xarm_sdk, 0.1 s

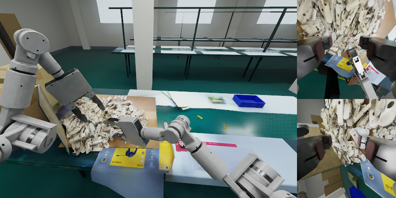R 595 236 74, 50 73 -46, -26 -38 -89, 101. L 629 332 173, 22 -20 -95, 57 -77 30, 102. Base. Camera 57 -1 662, 83 0 -55, 0 -100 0
right.set_servo_cartesian([595.1, 235.7, 74.5, -117.7, 0.2, -34.2])
right.set_gripper_position(850)
left.set_servo_cartesian([629.4, 332.0, 172.5, 162.7, -3.1, 37.3])
left.set_gripper_position(850)
base.move(0.0, 0.0, 0.0)

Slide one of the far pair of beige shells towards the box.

right.set_servo_cartesian([594.3, 233.3, 73.2, -117.8, 0.3, -33.8])
left.set_servo_cartesian([629.4, 332.3, 172.6, 162.7, -3.1, 37.3])
base.move(-0.3, 0.0, 0.0)
